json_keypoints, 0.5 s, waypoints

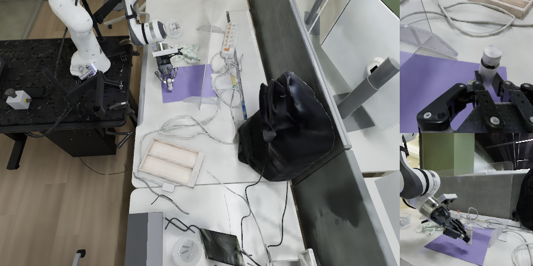R 411 -160 61, 19 -81 -56, -97 -24 3, 23. Camera 522 -1002 1092, 3 46 -89, 100 -6 1
{"arm": {"points": [388.9, -62.9, 128.0, 432.0, -155.1, 60.9, 390.6, -165.3, 62.0]}}

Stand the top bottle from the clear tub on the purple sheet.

{"arm": {"points": [398.5, -66.6, 126.6, 433.4, -161.3, 60.9, 414.0, -166.3, 61.0]}}
